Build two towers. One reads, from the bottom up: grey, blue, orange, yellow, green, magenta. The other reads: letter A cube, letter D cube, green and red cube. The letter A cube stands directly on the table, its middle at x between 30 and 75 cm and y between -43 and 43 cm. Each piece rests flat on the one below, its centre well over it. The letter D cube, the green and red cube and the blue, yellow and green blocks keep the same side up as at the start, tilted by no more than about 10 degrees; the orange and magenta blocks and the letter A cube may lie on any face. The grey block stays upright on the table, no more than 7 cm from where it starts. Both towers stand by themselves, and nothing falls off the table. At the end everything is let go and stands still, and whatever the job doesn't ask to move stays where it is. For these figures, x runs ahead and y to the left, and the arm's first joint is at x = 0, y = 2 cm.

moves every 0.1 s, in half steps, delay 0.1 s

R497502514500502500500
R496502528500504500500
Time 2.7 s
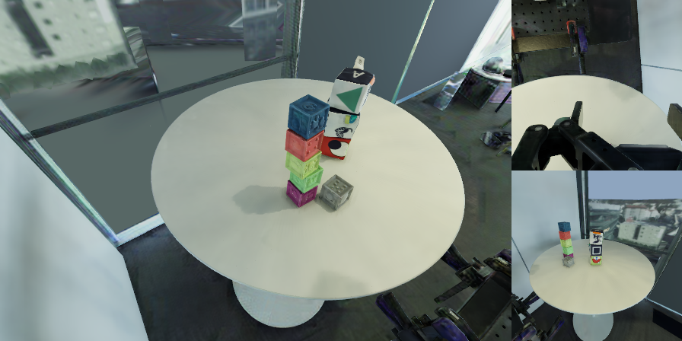C545 R575545292490597480411482458088e657473211

R491506567502512499500
R487508603504520498500
R484510643504530494500
R480510671505540491500
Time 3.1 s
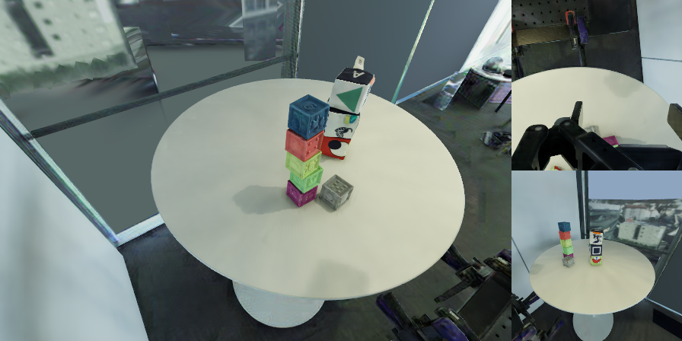C545 R574546299488598483409482463088e653471214

R476512686504548490500
R472514694504552488500
R470514694503556486500
R469514695505558485500
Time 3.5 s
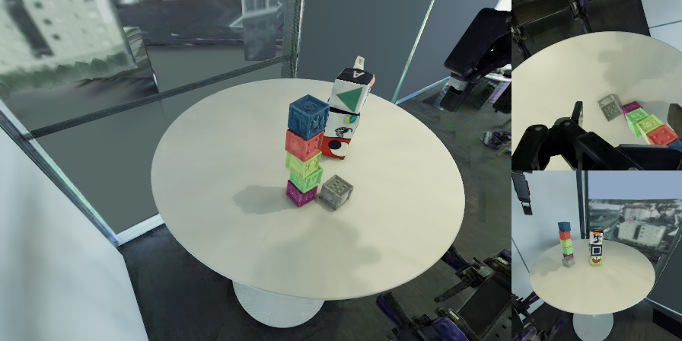C545 R571548323487599489402485484088e642464227

R469514695505560485500
R466514694505562485500
R466512694504560483500
R467512696504560483500
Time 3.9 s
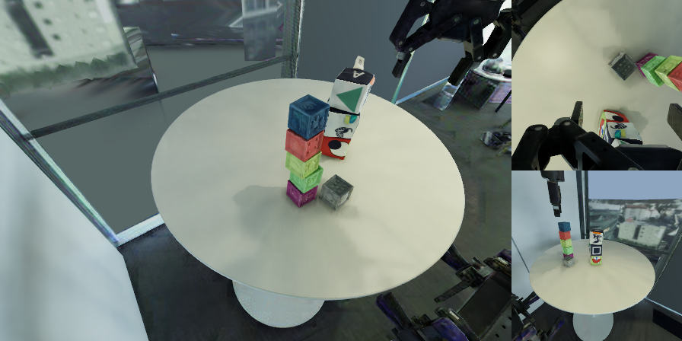C545 R569550346490599495401490510088e632461244

R465514697503556486500
R466514698501554487500
R469524686500546489500
R472534672500540489500
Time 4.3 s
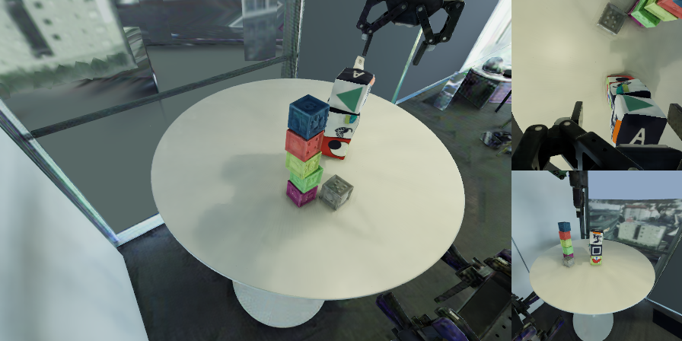C545 R564552374496600500409496540088e622465267

R480548634498530490500
R486558601496522491500
R492550564497514493500
R496538538498510494500
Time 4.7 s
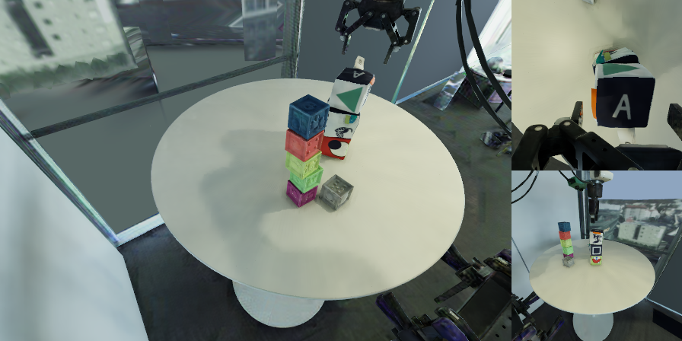C545 R561561392499600500415499553088e615472284

R499516524498506496500
R501498517
R502490514
R503490512
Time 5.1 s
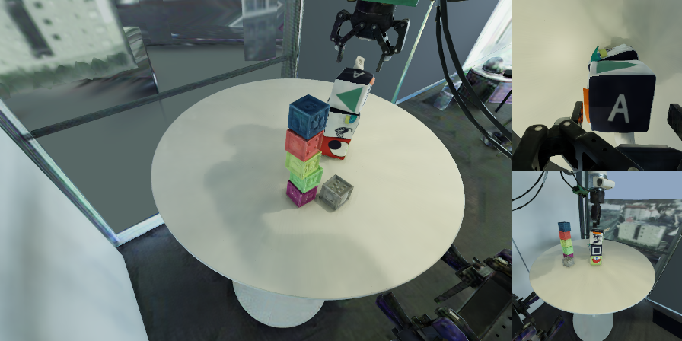C545 R560565395499600499416500555088e613475288

R504492509
R504494509
R505496507
R502498506
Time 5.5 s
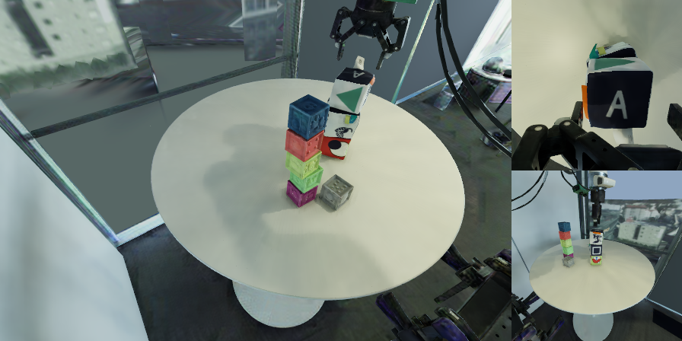C545 R561564396499600500417500555088e613476289

hold
hold
hold
hold
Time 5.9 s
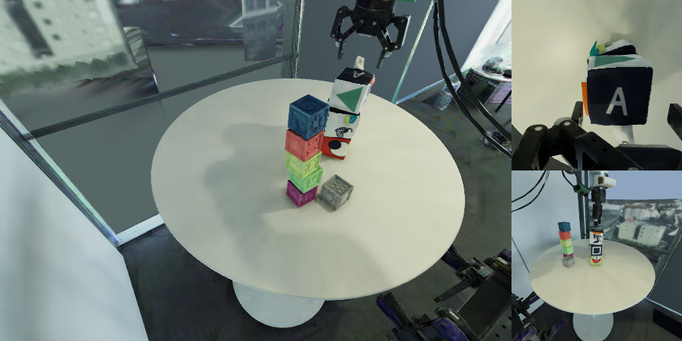C545 R561564397500600499417501556088e613476289

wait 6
R502510499
R502520499
R502534499
R499546498
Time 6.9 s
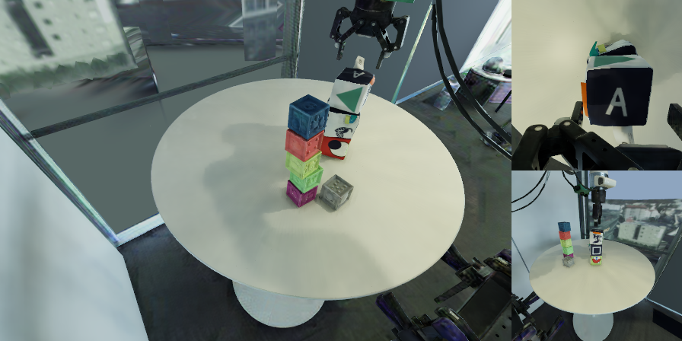C545 R561565397501600499417501556088e612476290

R500554500
R498556501
R498556501
R500554500
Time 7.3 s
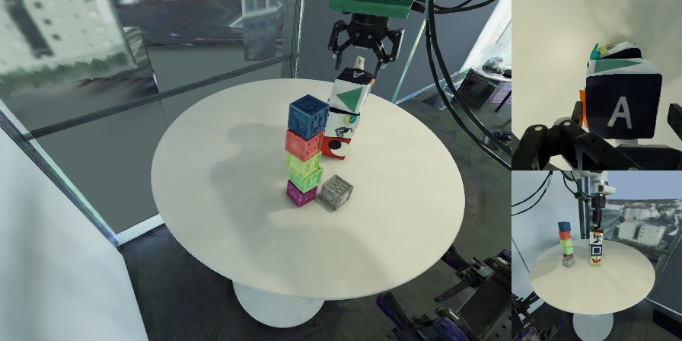C545 R561571396501600498417502556088e612478291

R500544500
R500536500
R500524500505500502460
R500516500505498502460
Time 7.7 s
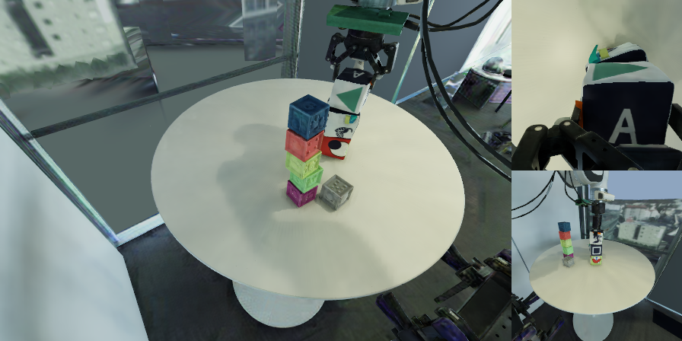C545 R561577396501600497417503556087e611479293

R500510500504500500460
R500508500504500500460
R502508499503500501460
R502508499503500503460
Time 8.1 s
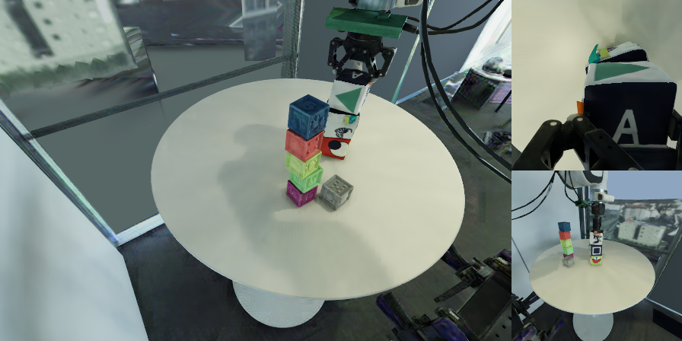C545 R561578396502600498417502556071e611479293

R502506499503500503460
R501504497
R502486495
R502468495
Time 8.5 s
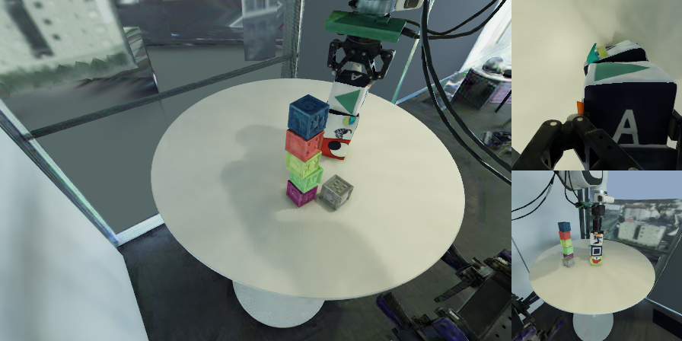C545 R561579397501600500417501556071e611479292

R514440496
R527416497500498500490
R569418499497494499490
R605428502496490500490
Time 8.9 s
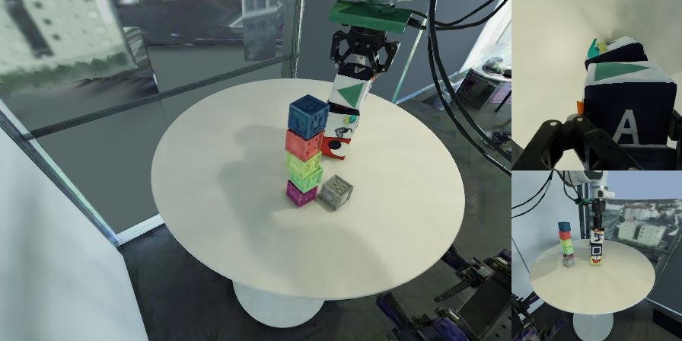C545 R562573398501600501417500556071e612477291

R644466507496486500490
R665504507494484500490
R658556499494482502490
R638592499495482504490
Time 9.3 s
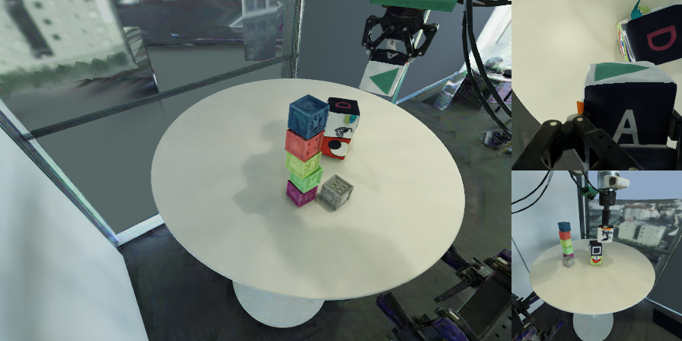C545 R583569401503600501415502553071e618474288

R598628496498480505490
R569648495498480505490
R539656499498482505490
R520658502498484505490
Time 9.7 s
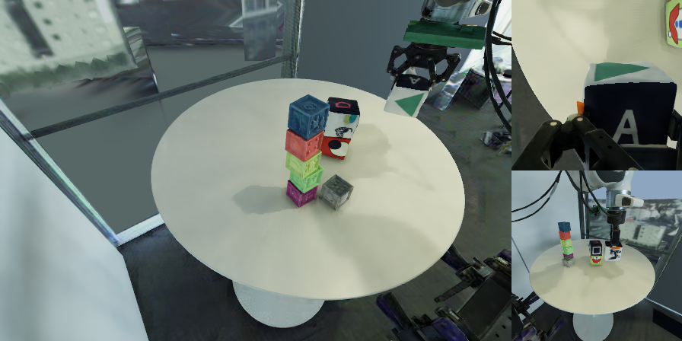C545 R602587400503600500412503546071e622475291

R508636508498488505490
R500616511499490507490
R496580512499494507490
R495554513499494507490
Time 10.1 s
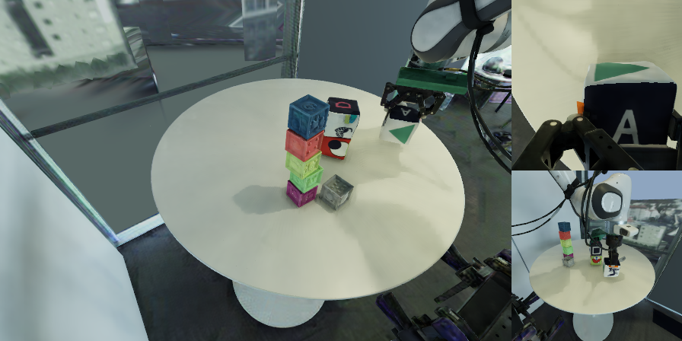C545 R604609399504600500409503542071e621481298

R494526511500496506490
R492508512500496506490
R492500512500496506490
R493498509499496507490
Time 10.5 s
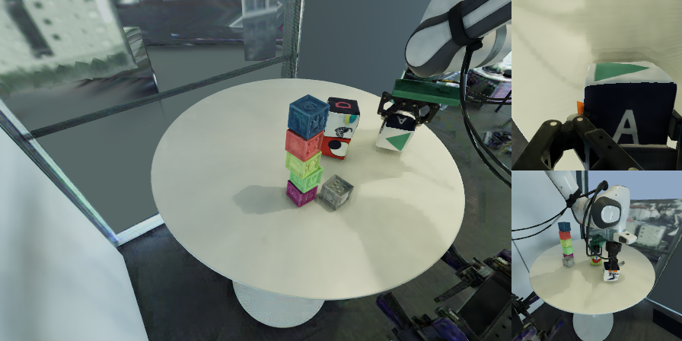C545 R604614400503600500409503542071e620483301

R493498509498498505490
R493498509498498505490
R495498509
R495498509
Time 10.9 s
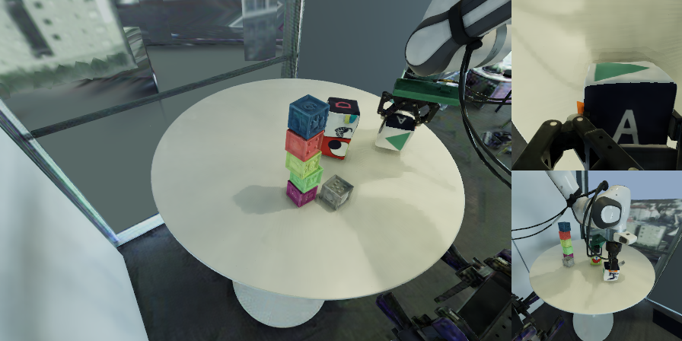C545 R604614400502600500409502541071e620483301

R496500506
R497502503
R496504500
hold
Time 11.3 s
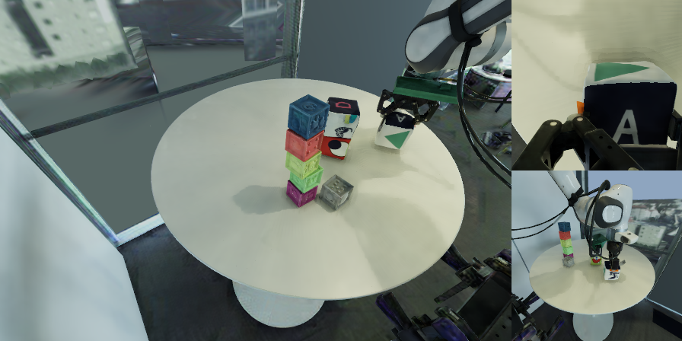C545 R604613401501600500409501541071e621484301

hold
hold
hold
hold
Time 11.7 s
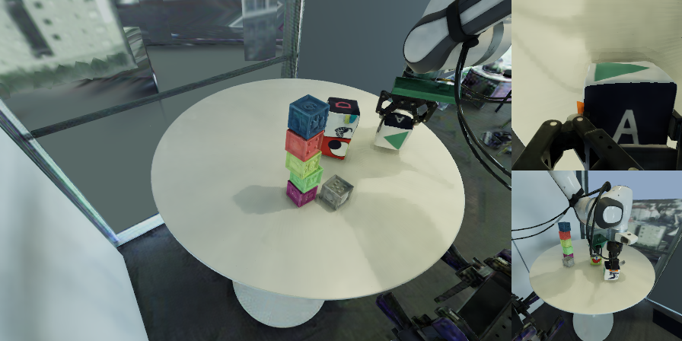C545 R603614401501600499409501540071e620484302

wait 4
R502508499
R502518499
R502524499
R502530499
R501524502503500501517
R498516505504500500517
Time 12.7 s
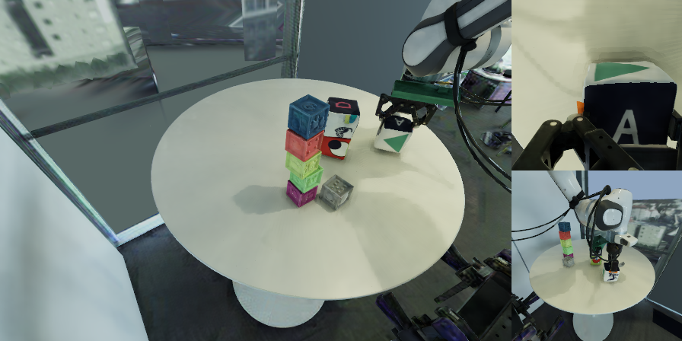C545 R604616400501600498409502540071e620485303

R499510507504500500517
R497506508504500500512
R499504507
R499504507
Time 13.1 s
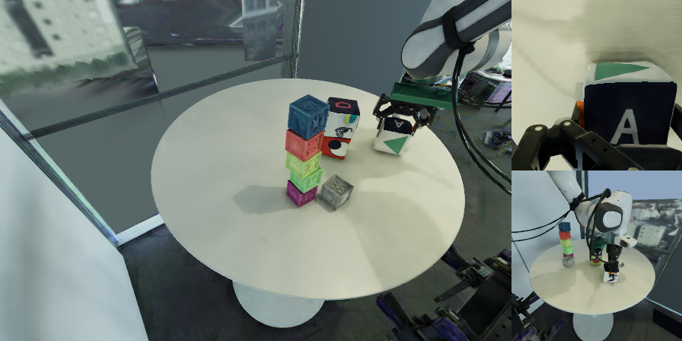C545 R604617400501600498409502541088e620486303

R499490503
R499476498
R500454496
R500434494
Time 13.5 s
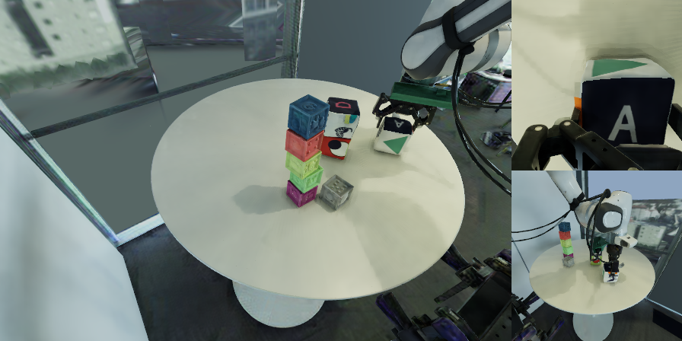C545 R604617401501600499409501541088e620485303

R496400491
R496376484497496499500
R477346481497492499500
R458328476497488499500
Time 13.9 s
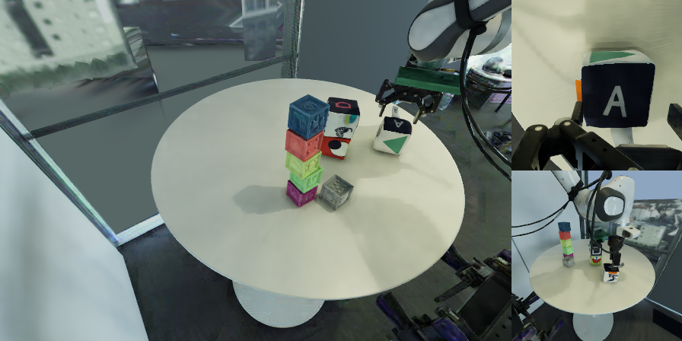C545 R603606403500600501408500540088e621481299

R421340472497484499500
R393360467497482497500
R364408466496482495500
R347446466498484494500
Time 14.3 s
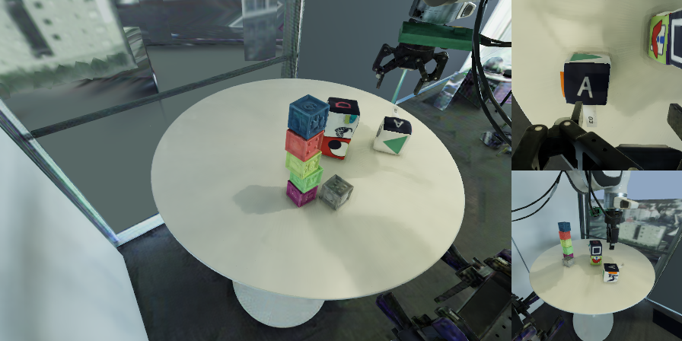C545 R590583401498600501406498533088e620475291

R350482472497488493500
R360504476497490493500
R396532489498494490500
R428554498498496490500
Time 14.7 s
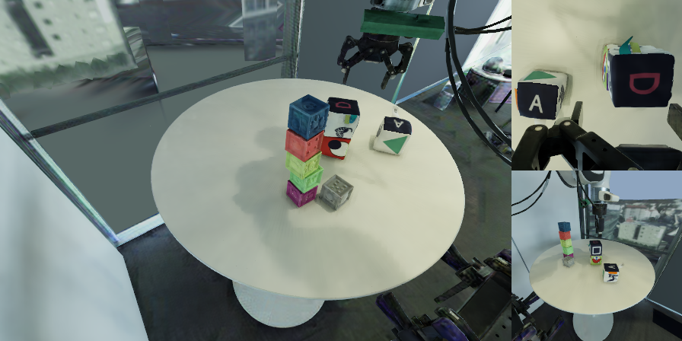C545 R565578395497600501403497525088e614476289

R466558506499500492500
R488552512500502494500
R502530514501504493500
R505510513504504494500
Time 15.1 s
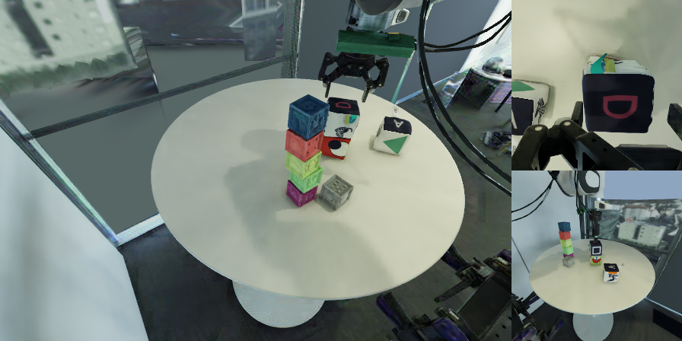C545 R557586394498600498403499523088e610479293

R505498513504502494500
R506494510504502494500
R508494508504502494500
R508496508504502494500
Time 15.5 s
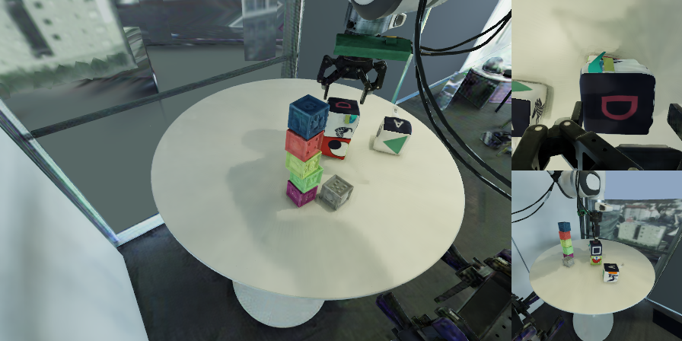C545 R557587395498600499403499523088e610480294

R507498506502502495500
R503498503
hold
hold
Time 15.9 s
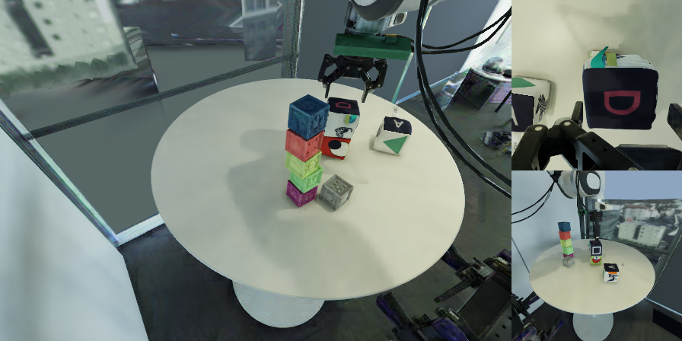C545 R558587395500600500403500524088e610480294

hold
hold
hold
hold
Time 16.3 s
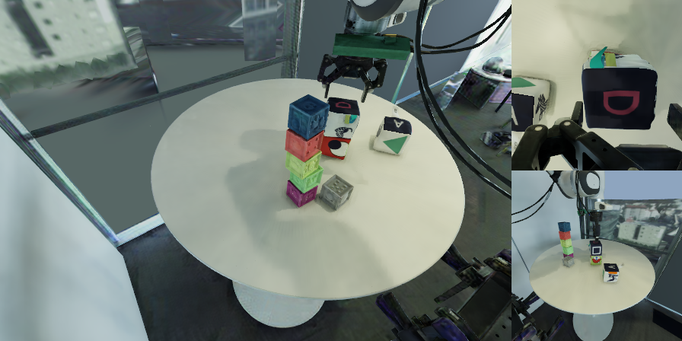C545 R558587395501600500403500524088e610480294

hold
hold
hold
R498510496
R498522496500496500500
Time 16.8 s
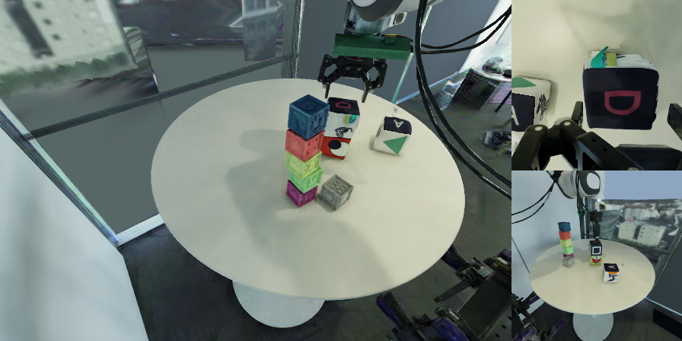C545 R558587395501600500403501524088e609480294

R498536496
R499546498
R501550502
R501552502
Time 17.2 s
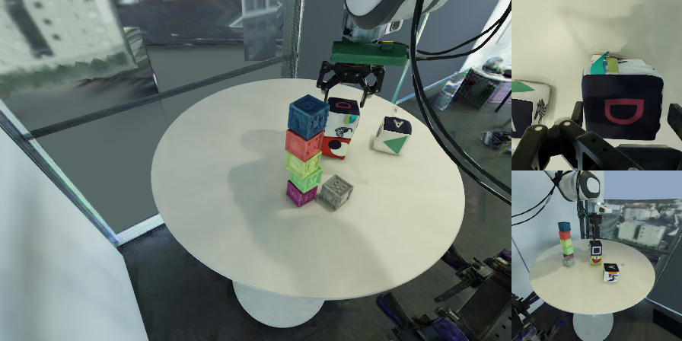C545 R558591395502600499403502524088e609482295

R501544502
R503536501
R502522499503498503460
R502512499503498503460
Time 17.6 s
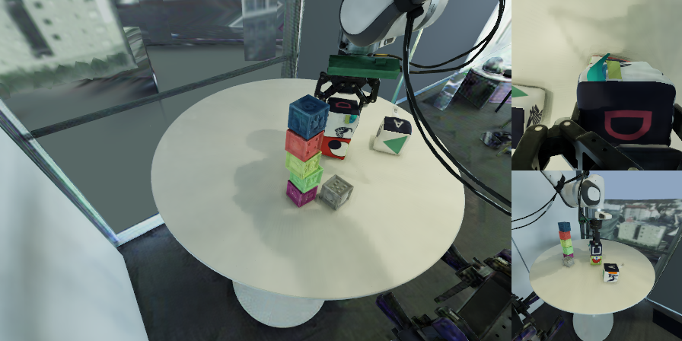C545 R558598395502600498403502524087e608484297

R502504499503498503460
R502502499503498503460
R502502499503498503460
R501502497503498503460
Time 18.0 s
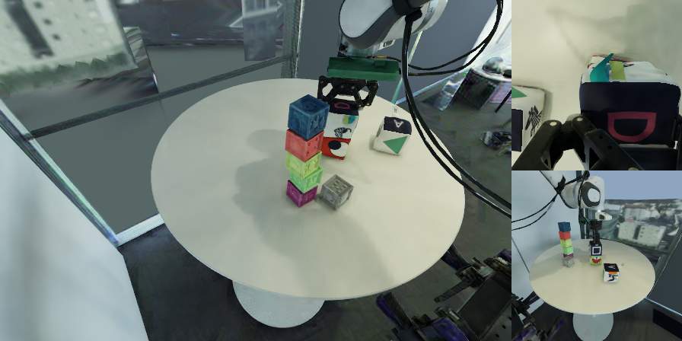C545 R558599395502600498403502524071e607484298

R503502497503498503460
R502502495
R504486494
R504472494
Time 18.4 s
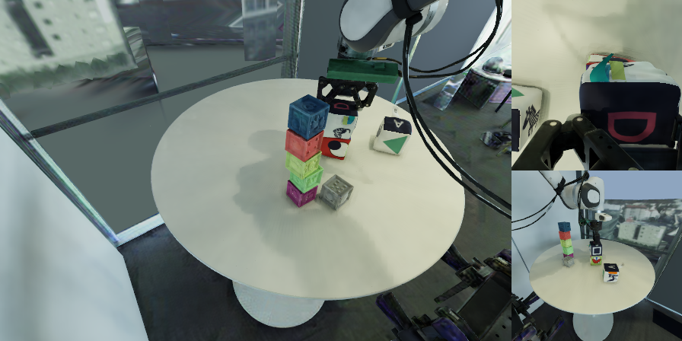C545 R557599396501600500403501524071e608484298

R523456497
R540444498500500500490
R585444501498506501490
R623450503496512500490
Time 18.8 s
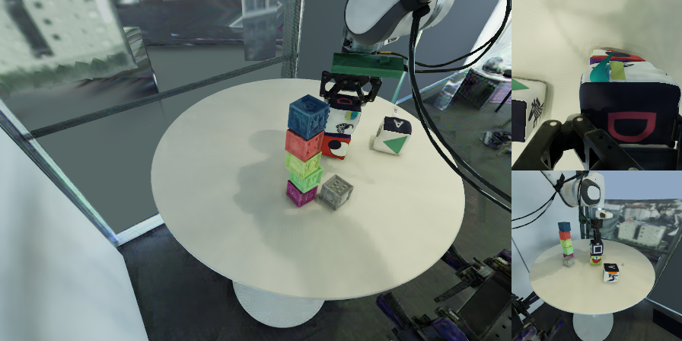C545 R560595397501600502403500524071e609482296

R653462503494518500490
R666472502494522502490
R656480500494522502490
R640486498495520504490
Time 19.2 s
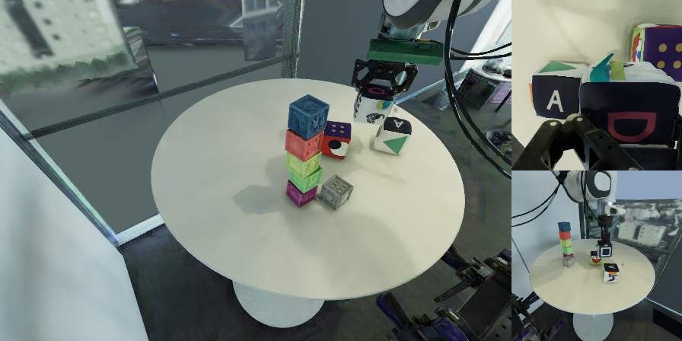C545 R583591401503600502405502533071e616478294

R607496497495514504490
R581508497496510506490
R544516497498506505490
R520520496
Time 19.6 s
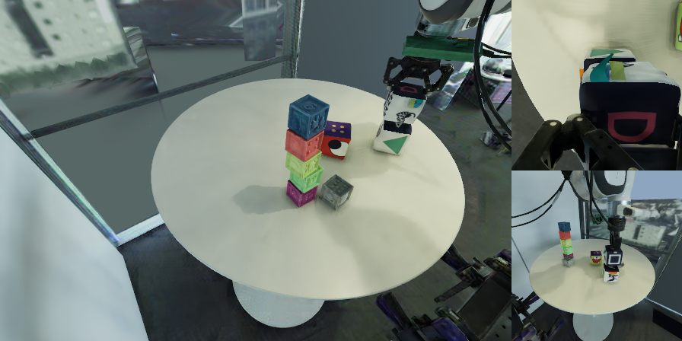C545 R602591402503600500408503540071e621477293

R501514497
R491508499
R490502502
R490498502
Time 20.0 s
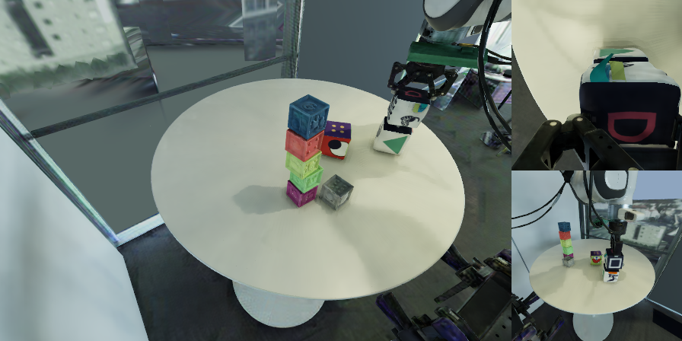C545 R605594401503600500409503541071e621477293

R491498504
R490498502
R491498504
R493498505
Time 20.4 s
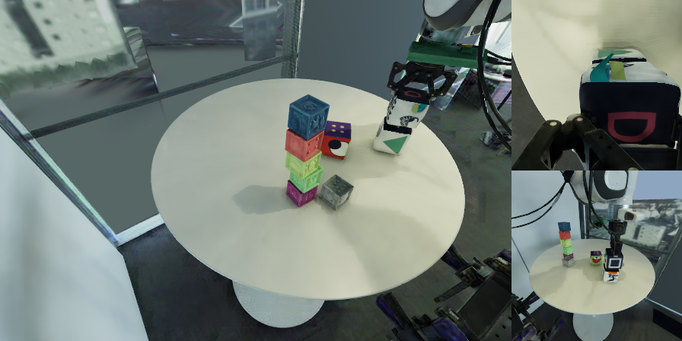C545 R604594401502600500409502541071e621477293

R495498504
R497498503
R498498505
R500498504
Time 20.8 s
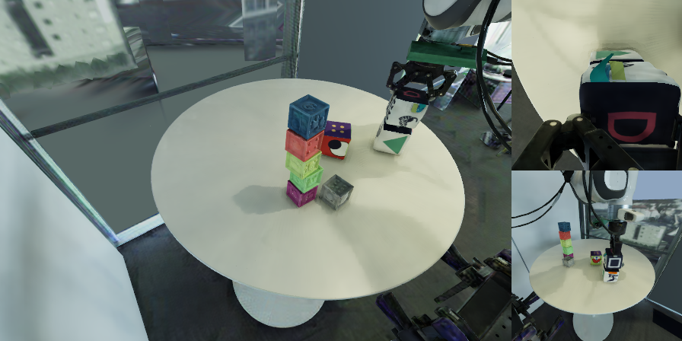C545 R604594401501600500409501541071e621477293

hold
hold
hold
hold
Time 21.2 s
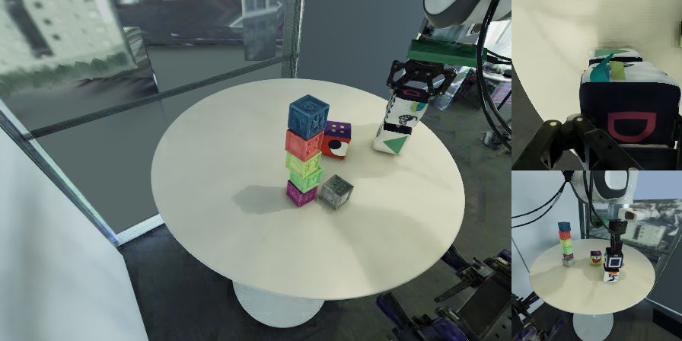C545 R604593401501600500409501541071e622477293

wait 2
R499510498
R499518498
R499524498500502500490
R499524498
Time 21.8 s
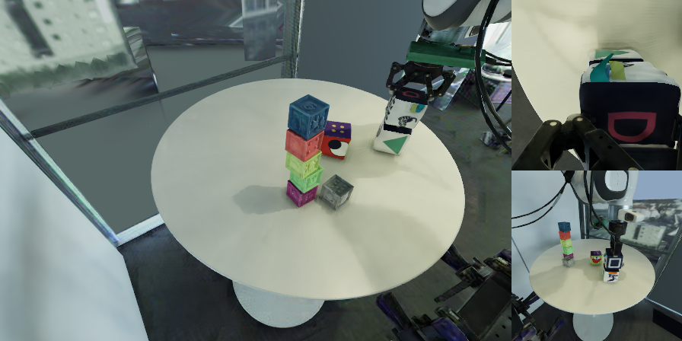C545 R604595401501600499409501541071e622477294

R500518500
R501510502
R499504503
hold
